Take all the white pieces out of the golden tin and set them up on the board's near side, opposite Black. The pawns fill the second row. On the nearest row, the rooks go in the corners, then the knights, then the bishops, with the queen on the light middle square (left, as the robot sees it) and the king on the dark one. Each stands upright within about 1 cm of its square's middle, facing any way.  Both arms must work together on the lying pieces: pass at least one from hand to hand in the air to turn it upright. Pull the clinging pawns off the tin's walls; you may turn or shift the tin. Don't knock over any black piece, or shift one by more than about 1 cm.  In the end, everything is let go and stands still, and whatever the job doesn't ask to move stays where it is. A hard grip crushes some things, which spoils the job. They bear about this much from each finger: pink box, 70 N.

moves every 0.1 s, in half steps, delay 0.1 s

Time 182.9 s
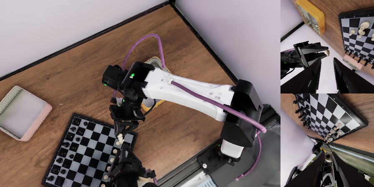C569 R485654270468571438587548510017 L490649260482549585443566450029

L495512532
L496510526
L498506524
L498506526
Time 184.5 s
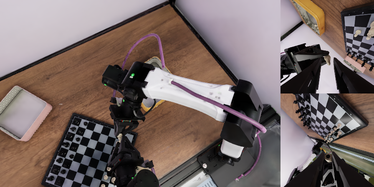C569 R485654270468571438587548510017 L489652266481548586443566451029

hold
hold
hold
L500500500500502500477
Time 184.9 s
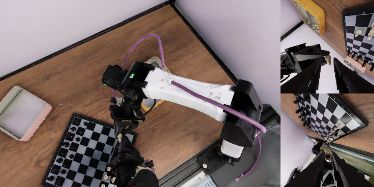C569 R485654270468571438587548510017 L489652266481548586443566451029

L500500500500502500477
L500500500500502500486
L502496500
L502496500
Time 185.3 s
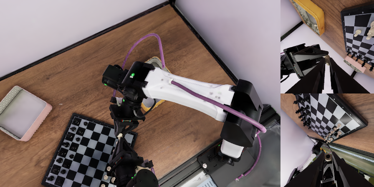C569 R485654270468571438587548510017 L488652266481548586443565451009

hold
R499500498500500500517
R499500498500500500517
R500500498500500500514
L498496500
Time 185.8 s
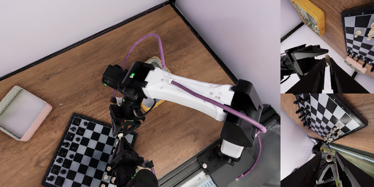C569 R485654270468571438587548510032 L489652266482548586442565451009

L496498499
L496498499
R507486512 L497494487499496498491
R513472524 L500490475497496497491
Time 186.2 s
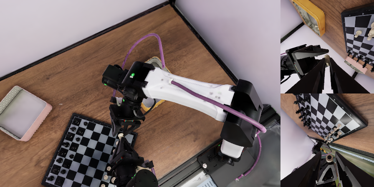C569 R485654270467571438587549510033 L489652266483548586442566452009

R524468549499510496500 L495498460483494492491
R535476570496522489500 L489508450470492489491
R541502579492534482500 L489518442459492484491
R541518577491542477500 L492520439452492478491
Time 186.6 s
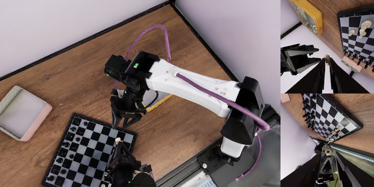C569 R486650278463572441586550506033 L487652262482554582446564446009

R535526572491546477500 L489526434448490476491
R535536568489550475500 L486532429444490477491
R533534571491552475500 L482532428444488477491
R529530577493554478500 L482532426442488476491
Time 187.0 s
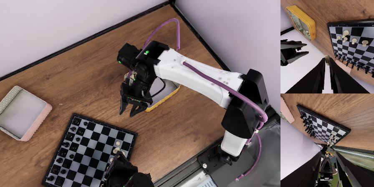C569 R491654289459573445590540486033 L486654254487572569454557432009

R527526578494554480500 L485528425442488474491
R529528579494556480500 L487524423442490474491
R529528579493556478496 L488522421442490474491
R531528579493556478500 L490520422442490474491
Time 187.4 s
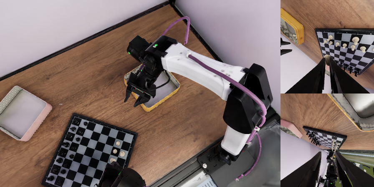C569 R494659300453576454587531462033 L483658246492587549464543417009

R529528579493556478500 L492520420443490472491
R531534579493556478500 L494518421443492472491
R533544578491556477500 L494518419441492472491
R533552578489558475500 L497516417441494472491
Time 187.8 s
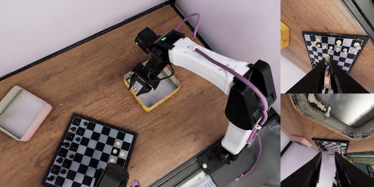C569 R498661312449579466577525441030 L479662237501596527474526407009

R531570569489552477500 L500526422445496473491
R528584558489544479500 L503534425446498475491
R520570536492530484500 L506530440457500482491
R516548520494520488500 L506546448466502488491
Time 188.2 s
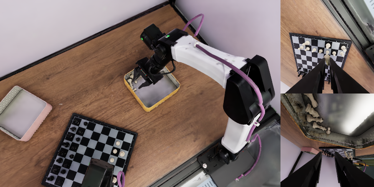C569 R501668322449582474564517425030 L478665231512599509482511402009

R512526511496512493500 L508550459475504492491
R511516505497510495500 L506546464479504495491
R514516503497508495500 L507540477484502496491
R514516501497506495500 L507534487489502495491
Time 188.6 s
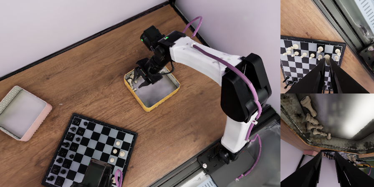C569 R501671324449583476561515422030 L478671226514599500481503402009

R514512501497506495500 L508534485489502495491
R510506502 L506532485488502497491
R504502501 L506528485488502497491
L506526485488502497491
